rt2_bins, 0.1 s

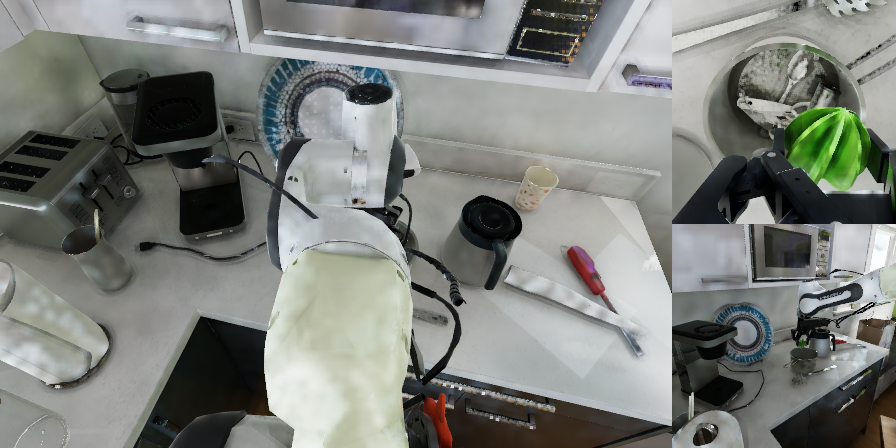R 607 -260 182, 8 -9 -99, 72 70 -1, 58. Camera 132 -73 798, 62 -15 -77, -23 -97 0

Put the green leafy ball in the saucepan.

0 126 122 119 131 131 127 202
